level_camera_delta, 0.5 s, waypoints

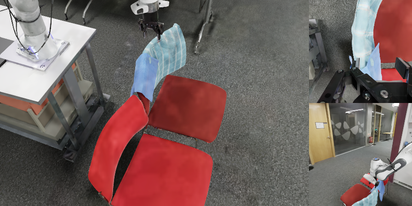R -10 847 1062, 7 100 -7, 91 -9 -40, 70. Camera 1705, 0 80 60, 100 0 0

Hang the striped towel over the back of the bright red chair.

R558514667490540477499
